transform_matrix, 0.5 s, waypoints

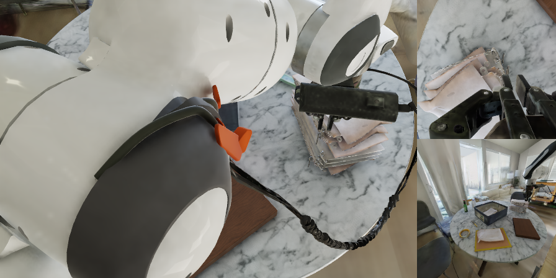R 474 -331 189, -2 2 -100, 15 99 1, 14. Camera -10 -192 869, 55 10 -83, 5 -99 -9
matrix: -0.989 0.149 -0.019 0.474 0.149 0.989 0.018 -0.331 0.022 0.015 -1.000 0.189; gripper: 0.014

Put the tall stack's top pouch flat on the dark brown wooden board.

matrix: -0.986 0.164 -0.004 0.471 0.164 0.986 0.005 -0.326 0.004 0.005 -1.000 0.142
